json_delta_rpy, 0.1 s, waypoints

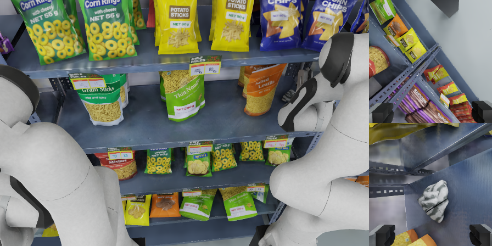R 529 -472 94, 71 -16 -69, -68 13 -73, 78. L 94 557 -30, 47 11 -88, -74 60 -32, 78. Camera -290 96 865, 67 -7 -74, -10 -99 0

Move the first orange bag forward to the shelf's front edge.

{"right": {"position": {"x": -10.1, "y": 4.7, "z": 4.6}, "rotation": {"roll": 0.0, "pitch": -0.2, "yaw": -0.3}}, "left": {"position": {"x": -0.4, "y": 0.1, "z": -0.2}, "rotation": {"roll": -0.3, "pitch": -0.1, "yaw": 0.0}}}
